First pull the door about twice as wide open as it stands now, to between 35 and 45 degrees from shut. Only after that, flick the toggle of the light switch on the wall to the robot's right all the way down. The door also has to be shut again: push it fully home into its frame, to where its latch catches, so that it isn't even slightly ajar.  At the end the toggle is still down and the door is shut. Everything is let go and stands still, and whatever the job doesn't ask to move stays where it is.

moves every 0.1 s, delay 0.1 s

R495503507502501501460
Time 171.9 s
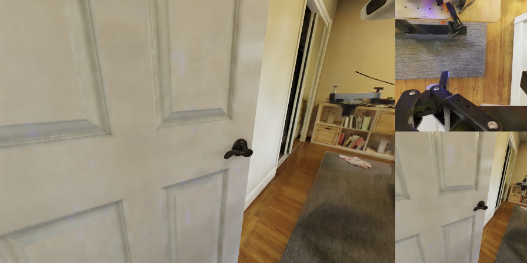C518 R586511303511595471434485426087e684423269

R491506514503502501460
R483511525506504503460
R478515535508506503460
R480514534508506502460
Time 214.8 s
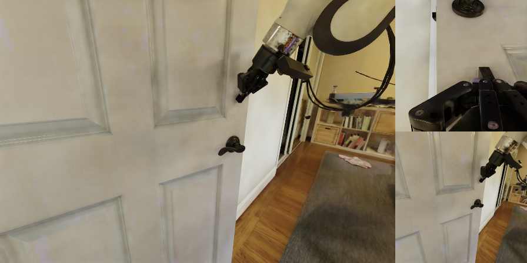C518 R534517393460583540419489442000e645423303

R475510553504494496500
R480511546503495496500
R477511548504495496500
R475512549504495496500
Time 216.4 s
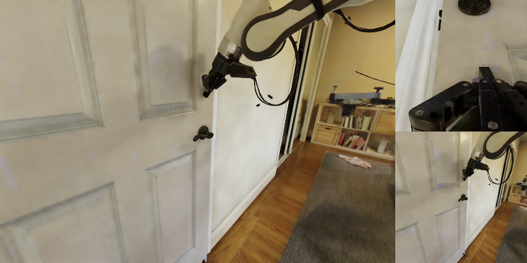C518 R507516426459582540428498430000e626444330

R494515520503497497500
R495515520503498497500
R495515519503498496500
R497515518503498496500
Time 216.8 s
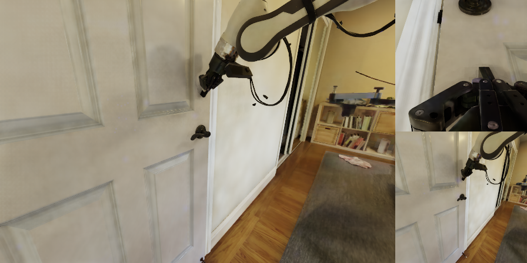C518 R504516429459581541429499429000e624447332

R499515516502498497500
R501516515502499497500
R502516513502499497500
R503516512502499497500
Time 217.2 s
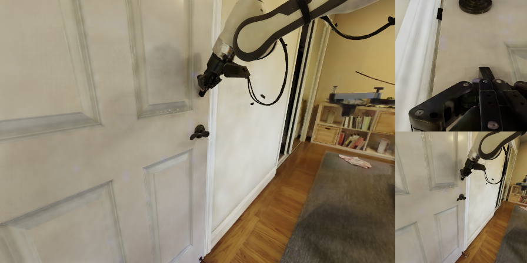C518 R503516430459582541430500429000e622449333

R504516511502499497500
R504516511502499497500
R504514511502499498500
R504510510
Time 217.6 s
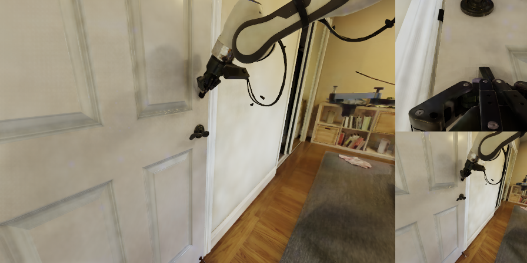C518 R503518431460582541430501428000e622450334

R503504507
R502499504
R500496501
R499496499
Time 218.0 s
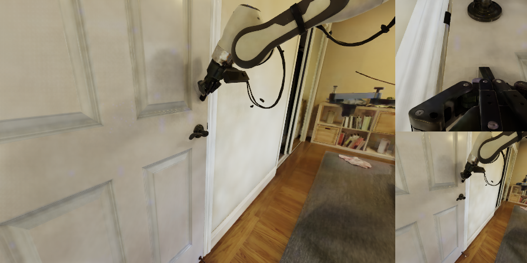C518 R504520433461582541430503428000e621452335

R499497499
R500498498
R501499498
R501500498
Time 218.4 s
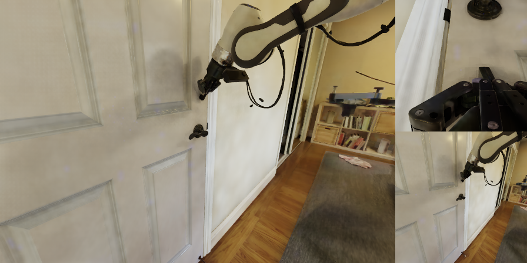C518 R503520433460582542431503428000e621452335

R501500498
R502500498
R502500498
R502500498
R500500499
R499500500
R498500501
R496500503
R496500503
R496500503
R496500503
R496500503
R496501503
R497502502
R498502502
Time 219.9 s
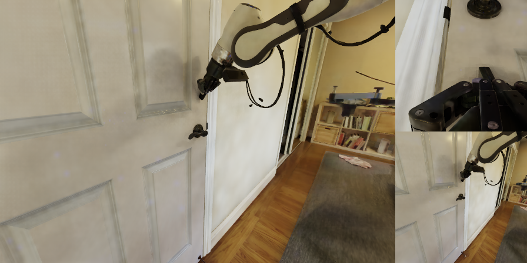C518 R503519434460581542431503428000e621453335

R499502501
hold
hold
hold
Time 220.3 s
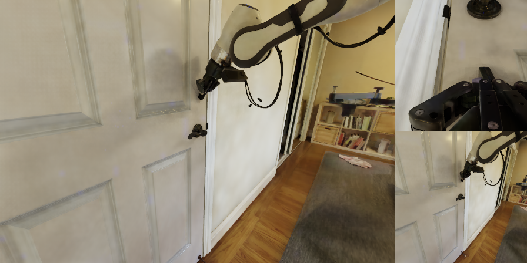C518 R502519434460582542431503428000e621454336

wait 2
R500500500
R498500501
R497500502
R496500503
R496500503
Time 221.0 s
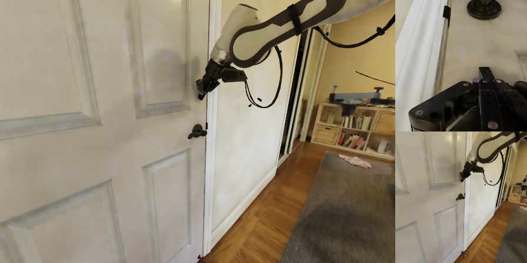C518 R502520434460582542430503428000e620454336

R497500503
R497500502
hold
hold
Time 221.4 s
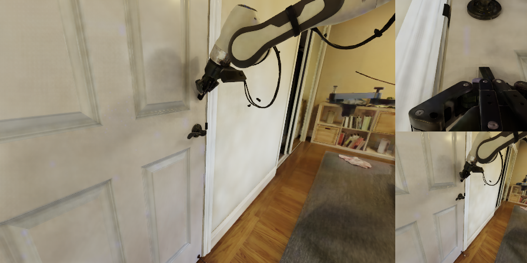C518 R501520435460582542431503428000e620455336

hold
hold
hold
hold
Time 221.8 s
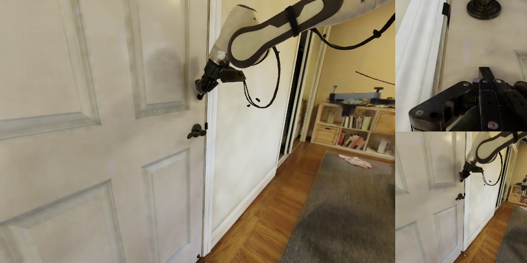C518 R501520435460582542431503428000e619455336

hold
hold
R504495496500500500540
R508490493500500500540
R515479486500500500540
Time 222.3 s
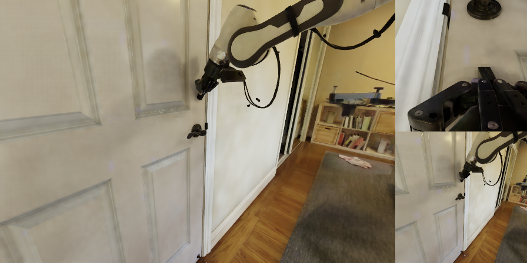C518 R501520435460582542430503428007e620455336

R522470479500500500540
R531461470500500500540
R539457464499500499540
R541461464499500499540
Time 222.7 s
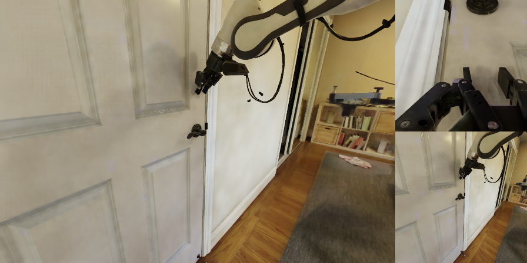C518 R503512433460581543430503428044e622450333

R539467464499499499539
R531482470499499498529
R524494476498499498520
R517502482498499498511
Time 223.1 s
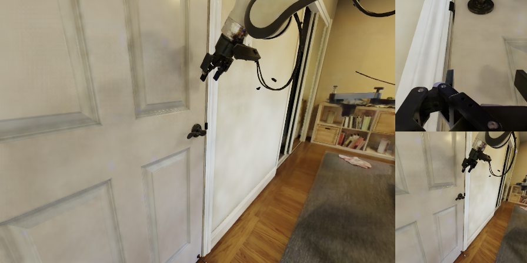C518 R511501427460581543430503429081e629440327

R512505486
R510504489
R508502490
R508500491
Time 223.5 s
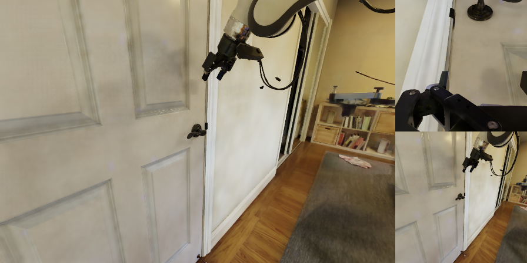C518 R512502425460582542430503428087e631438326

R506500493
R504500495
R501501498
hold
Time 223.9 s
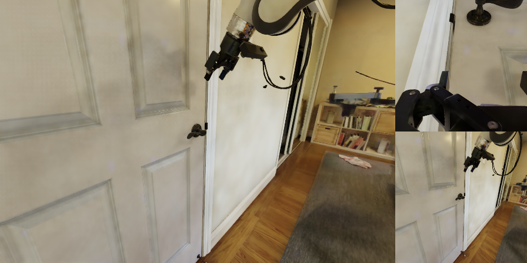C518 R515501423461582541431503428087e632436324

R498501502
R497500503
R497499503
R497500503
